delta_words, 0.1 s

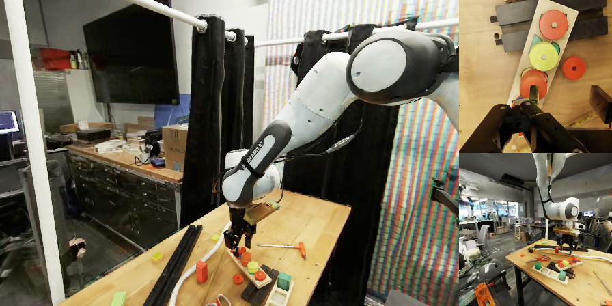R 39 509 648, 5 100 -7, -70 -2 -72, 55. Camera 606, 0 25 97, 100 1 0

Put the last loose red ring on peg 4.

R left 4 down 1 near 4 tipaway 2 ccw 14 tipleft 2 open 1
